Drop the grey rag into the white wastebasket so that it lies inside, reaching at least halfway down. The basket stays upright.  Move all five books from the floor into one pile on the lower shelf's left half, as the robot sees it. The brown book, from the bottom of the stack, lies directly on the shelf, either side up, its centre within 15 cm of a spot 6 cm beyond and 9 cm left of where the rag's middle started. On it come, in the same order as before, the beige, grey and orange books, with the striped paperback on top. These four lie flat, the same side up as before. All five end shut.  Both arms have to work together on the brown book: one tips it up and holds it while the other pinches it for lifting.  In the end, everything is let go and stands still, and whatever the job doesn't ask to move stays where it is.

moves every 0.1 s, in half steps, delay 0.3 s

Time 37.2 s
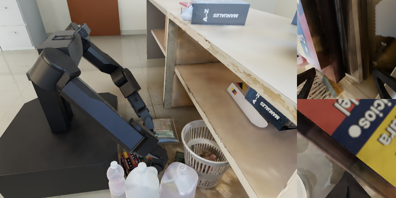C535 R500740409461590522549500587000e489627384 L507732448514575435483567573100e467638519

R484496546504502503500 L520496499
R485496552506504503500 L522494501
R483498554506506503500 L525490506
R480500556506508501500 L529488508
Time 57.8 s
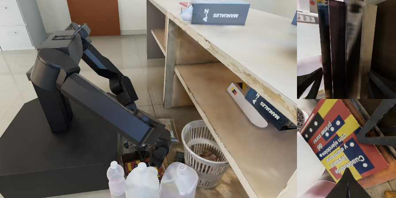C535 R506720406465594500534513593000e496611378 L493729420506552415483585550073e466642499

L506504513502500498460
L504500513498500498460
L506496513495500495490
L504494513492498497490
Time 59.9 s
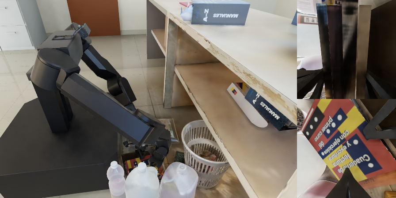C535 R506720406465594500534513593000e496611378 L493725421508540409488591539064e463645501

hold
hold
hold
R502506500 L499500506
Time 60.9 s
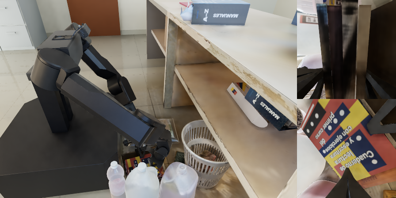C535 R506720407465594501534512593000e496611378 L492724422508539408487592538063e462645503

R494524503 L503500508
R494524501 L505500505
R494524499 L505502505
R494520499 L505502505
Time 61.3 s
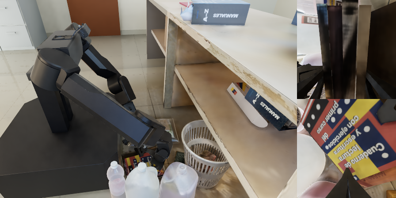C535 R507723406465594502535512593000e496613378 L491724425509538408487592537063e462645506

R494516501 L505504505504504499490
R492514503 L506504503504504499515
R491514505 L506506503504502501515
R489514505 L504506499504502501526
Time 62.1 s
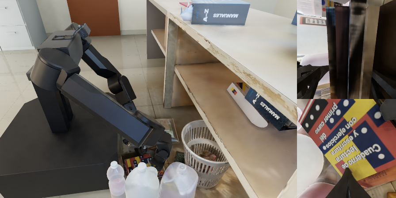C535 R507724406465594502535511593000e496614380 L491725426506540408487591539085e463645506

R494510503 L506502473
R496506497 L507502465
R496506497e494510499 L505502464
R494506497 L504506468
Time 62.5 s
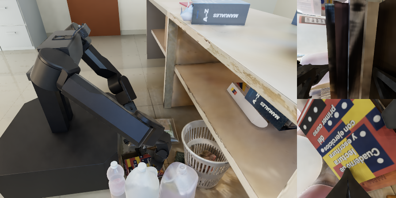C535 R506725407465594501535512593000e496615381 L493725425506540409487591539100e463645505

R494504503 L502508470
R492504503 L498506473
R492504503 L491504477
R492504503 L487504480498500502467
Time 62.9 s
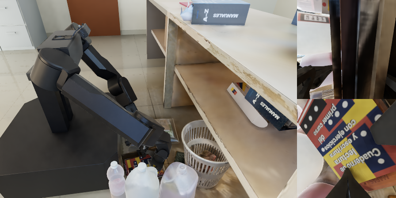C535 R507726406465594499533514593000e495615381 L495725422506540409488591540100e463644500

R492504503 L487502480498500502467
R491504505 L487498476498500502479
R491504507 L490488472
R491504507 L490488470
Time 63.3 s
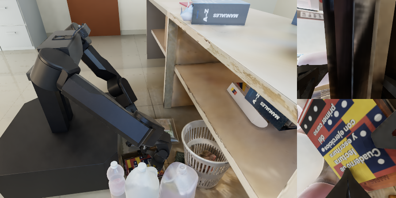C535 R507726406465594498534514593000e495615381 L496727422508542410488590541079e463644498

R491504507 L492488473
R491504507 L493488475
R489504509 L494492483496500499467
R490504511 L495494489498500500467
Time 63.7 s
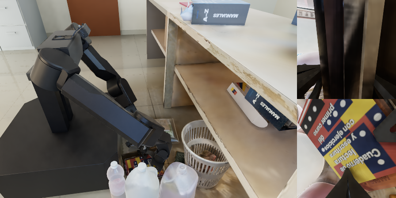C535 R507726405465594498534514593000e495615381 L496727422508543410487590541067e463645497

R488504511 L493494489498502500471
R488504511 L493494489498502500471
R488504511 L493494489498502500471
R488504511 L493494489
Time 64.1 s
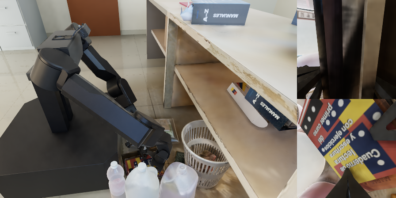C535 R507726405465594498535515593000e495615380 L496727420507542410487590541064e463645496

R488504511 L493494489
R488504511 L493494489
R488504511 L493494489
R488504511 L493494489
R500478512 L493494489
R511452512 L493494489
R516424514 L493494491
R529408512505498495500 L498496498
R532428500503500492500 L501502506
R518430502505498493500 L509504511
R505422507505496493500 L509502511
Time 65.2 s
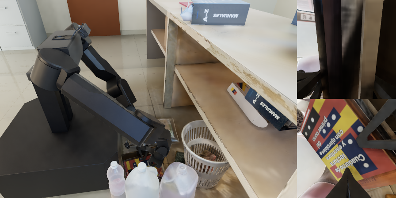C535 R506720407463593498533515593000e496612379 L494726418507541409487591540063e462645496

R505416509507496491500 L509502511
R515410510508496487500 L507502509
R504408513506494489500 L507500509
R499410510505494491500 L509502509
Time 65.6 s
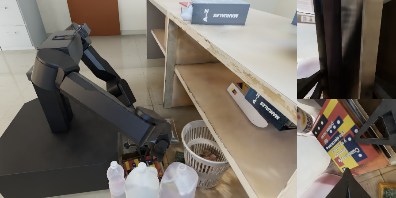C535 R506709407466594499533513594000e497604372 L494726418507541409487591540063e462645496

R505434511507496491500 L507502509
R507444507505498493500 L507502509
R504446501503498494500 L507500507
R512444504505498491500 L505500507
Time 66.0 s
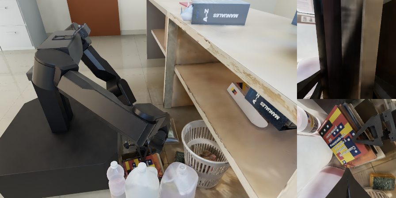C535 R506697409471596499531510595000e497596366 L493726418506541409487591540063e462645496

R514448502505498491500 L505500507
R508456499503498492500e496468483 L503500506
R508460499503500494500
R511464495501498494500
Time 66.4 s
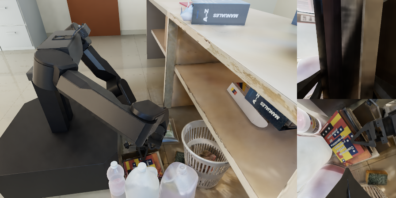C535 R505689410473596501530507595000e496593362 L494726418507541409487591540063e462645496

R507470491
R507468493
R509466493501500494500
R509474493501500494500
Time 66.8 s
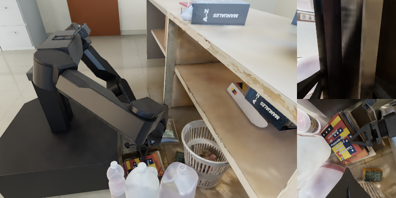C535 R505685412475597503529505596000e496590361 L494726419507541409488591540063e462645497

R511478493
R512480498
R513480496
R512480498
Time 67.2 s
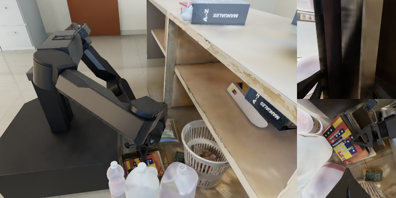C535 R504684411475597502529506596000e495589360 L494726419507541409487591540063e462645497

R513480496
R512484498
R506492497
R502496498
hold
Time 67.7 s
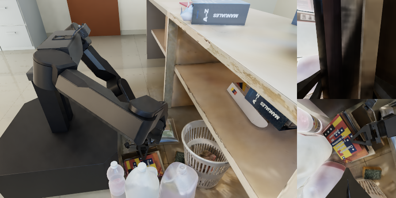C535 R505682411476597502529505596000e495588359 L494726419507541409487591540063e462645497

hold
hold
hold
hold
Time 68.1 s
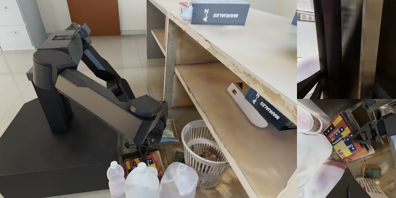C535 R505681411477597503529504596000e495587359 L494726419507541409487591540063e463644498

L503476508
L505450519
L506428527
L509424525
L503424525494502499490
L495418520490504501490
L495420540488502500490
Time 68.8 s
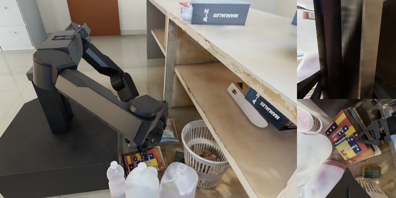C535 R505681411477597503529504596000e495587359 L496719425508544410487590543063e467640510

L503426565490498499490
L510430592490496497490
L516430607490494497490
L516428607490494497490
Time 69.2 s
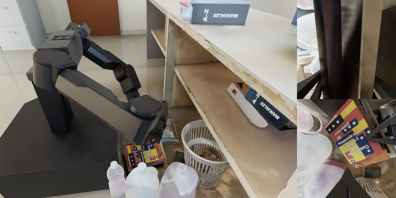C535 R505681411477597503529504596000e495587359 L495706431506540408488591539063e470632525

L513422599488496496490
L514418589487494494490
L519416585487490494490
L524414574487484494490
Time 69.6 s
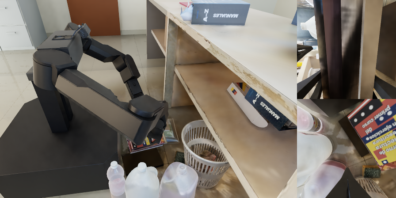C535 R505681411477597503529504596000e495587359 L496695453509537407488593536063e468623545

L528412564487480492490
L534406547487474492490
L538400533487470492490
L538394515487466490490
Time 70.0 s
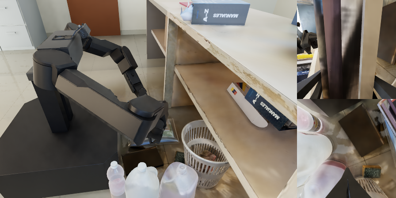C535 R505681411477597503529504596000e495587359 L498682469515531406488595529063e462615560

L537390507489464490490
L534390499489464490490
L537386495487464488490
L538384487487464490490
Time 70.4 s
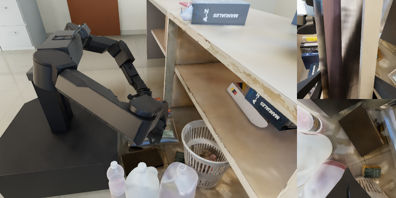C535 R505681411477597503529504596000e495587359 L505668475538526411485596522063e456608569

L539384483491464489490
L539382477492464487490
L541382469492466487490
L542386455492468487490
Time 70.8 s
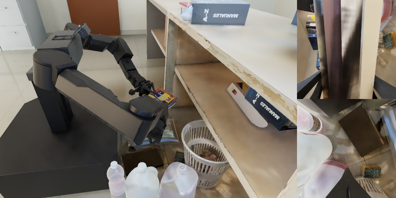C535 R505681411477597503529504596000e495587359 L511652475563522425483598514063e455604572

L544386443490472486490
L552404445490476486490
L561424454492476487490
L554450471495480489490
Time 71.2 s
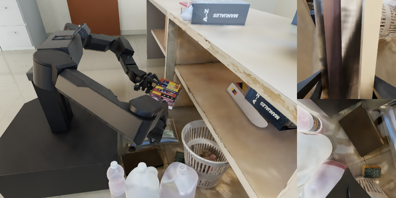C535 R505681411477597503529504596000e495587359 L520636472583519447483598509063e460602568

L565468479497480492490
L579474481499478492490
L586474475497478490490
L584474475497480490490
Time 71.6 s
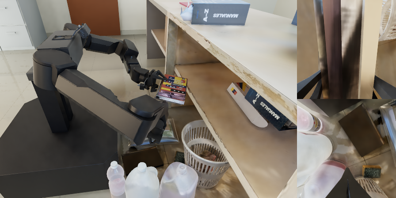C535 R505681411477597503529504596000e495587359 L527627464590514459486599504063e469603558

L588480478497480490490
L594484480499478490490
L570480489497482490490
L568480489497482490490
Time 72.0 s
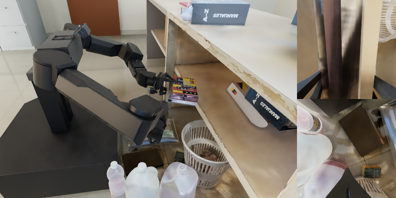C535 R505681411477597503529504596000e495587359 L539627459594513469488599503063e476605548

L577484486497480492490
L588490476499480492490
L560488486499486494490
L551498495499486494490
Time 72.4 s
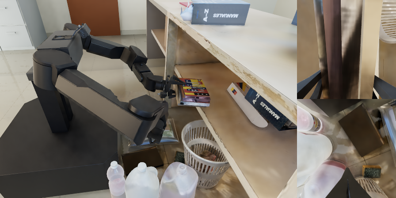C535 R505681411477597503529504596000e495587359 L551628455597509479491600502063e480607538

L550506501499486494490
L547512494499488496490
L529524498498492498490
L516522500
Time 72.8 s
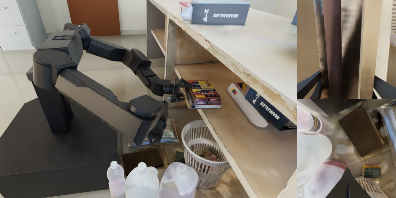C535 R505681411477597503529504596000e495587359 L561629452599507487493600501063e484608529

L512520504
L512514504
L510508499
L507510495
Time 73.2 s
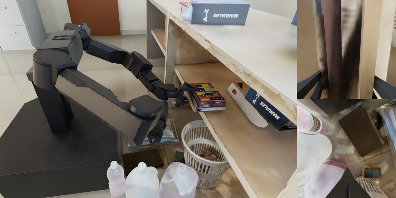C535 R505681411477597503529504596000e495587359 L565634451599506491494600501063e484611524

L505510493
L503514492
L505510495
L505508497
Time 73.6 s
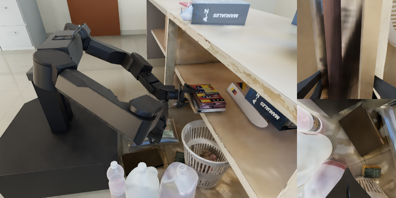C535 R505681411477597503529504596000e495587359 L566637452599506492494600500063e484612523

L503508496
L502508498
L502508498
L502506498
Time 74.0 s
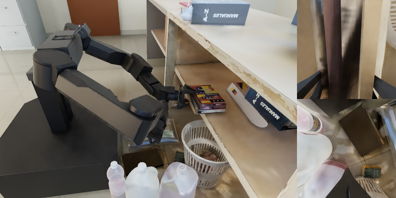C535 R505681411477597503529504596000e495587359 L566637452600505491495600500063e484613522

L500506498
L500506500
L500504500
L500506500
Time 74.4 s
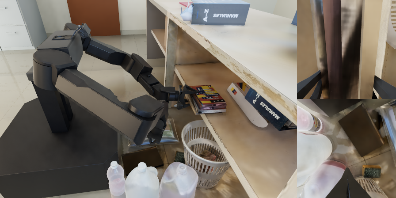C535 R505681411477597503529504596000e495587359 L566638452600504492496600500063e484613522

L500504500
L498506500
L498504502
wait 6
L500500500500500500538
L500500500500502500538
L500500500500500500533
L501504504502498500512
L501506504
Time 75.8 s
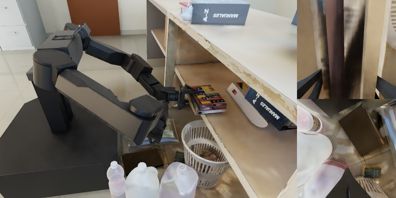C535 R505681411477597503529504596000e495587359 L566637451600504492496600500078e484614521

L501506504
L501504504
L502504502
hold
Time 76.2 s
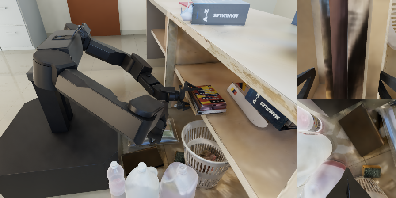C535 R505681411477597503529504596000e495587359 L566637451600504491496600499100e483614522

hold
L469502502
L439502502
L418504497500506502500
L446514509
L449518521497504504500
L439516530493504505500
L437524534493506507500
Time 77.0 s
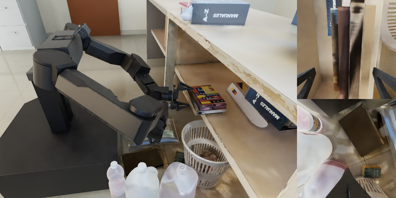C535 R505681411477597503529504596000e495587359 L557636449600504491496600499100e482615525

L449530548490508511490
L456532557484512512490
L463532566486508512494
L468538572486506514492
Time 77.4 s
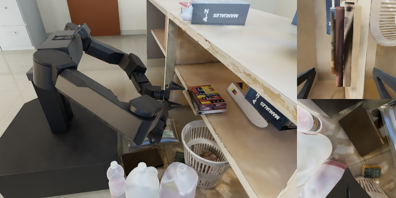C535 R505681411477597503529504596000e495587359 L547638453599506487493600496098e478617533

L469530564482512514492
L470530571484510514500
L471534579484508514492
L470532575482510514492
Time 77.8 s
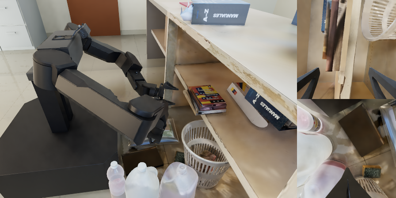C535 R505681411477597503529504596000e495587359 L541643461597512478485598487086e472619544

L470532571484508514495
R507522511507500495520 L472534575484506516492
R513544524515500492520 L470534573481508518492
R506544515510502497515 L478526560488504513500
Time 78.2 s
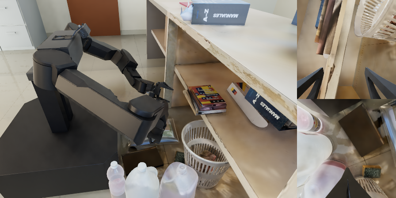C535 R505681411477597503529504596000e495587359 L535650473592518465473593475072e461619557

R503558508508504497521 L481530552488502516494
R517564521515504492520 L480532540481506524494
R513576524517504494531e498546516 L482538540484502528492
R513578522515504494521e499548520 L489540539486498530500
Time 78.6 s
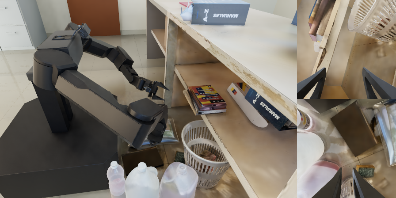C535 R508686415482598511527494596022e494591358 L530656483587523457461585466062e453617566

R513576524513502494531 L491534519484498530493
R506582527513502494521 L494534515485496532495
R507584525513502496531 L498536518485496532492
R512582528513502496521 L500534516485498532495
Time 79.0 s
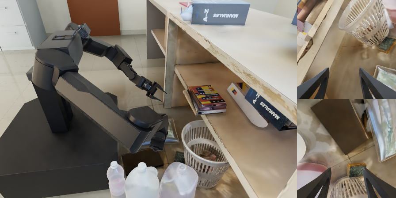C535 R513696421490596526528478593061e493598359 L526662486579534449443569456051e450616570

R517582525508502497512 L502532516488496531493
R515586520504502499500 L504530515488496529500
R509560509 L508514513492496517500
R507562507 L513512512492496515495
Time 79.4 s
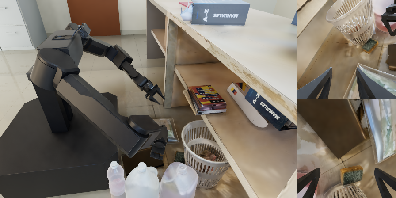C535 R515710426495593536526466591096e492608364 L524670486569547444427546449041e450616570

R513570512 L508516503487498524495
R504564513 L512510504492498515500
R491540505 L516510504492498515496
R495516495 L510518499486500526500
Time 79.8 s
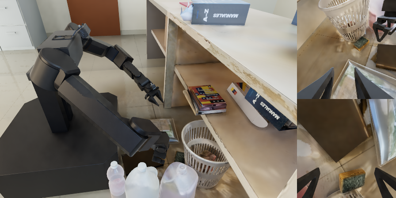C535 R519720428497592538526464590096e492615370 L522675487560554441421527445034e450616570

R496512497 L514524502486498528492
R494512499 L516524504486496528495
R494512499 L513526506486496530493
R492510501 L513526506486496530500
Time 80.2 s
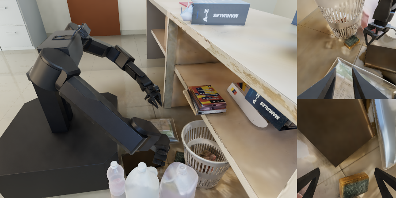C535 R519725429496593538527465590096e492619375 L521680486549558435417507444026e452616568

R491508507 L512528502488494529492
R493504507 L508534499490492527495
R495502503 L497540490492490527495
L486548484496486530500
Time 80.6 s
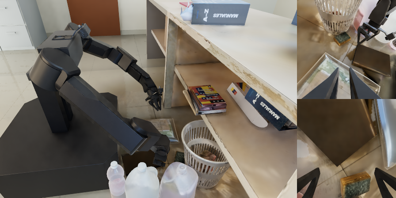C535 R519726428497593537527465590096e491619375 L520686485535560428420480444016e455618565

L470558472500482530500
L460564464502478529500
L454558453502480527500
L449552445502482527500
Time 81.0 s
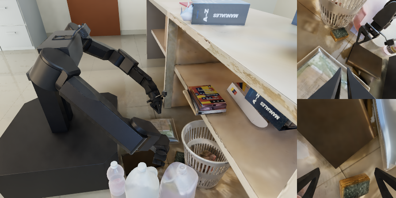C535 R519726429496593537527465590096e491619375 L520692483530563428431463438009e457621561

L464530453500488516500
L464530455500488516500
L465542461503480523500
L467534461500488516500
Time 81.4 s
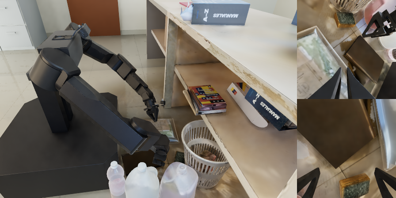C535 R519726429496593537527465590096e491619375 L513704478529572437450455426009e455628556

L462534452500488516500
L467540461503480521500
L467532461500488518500
L467536457500488516491
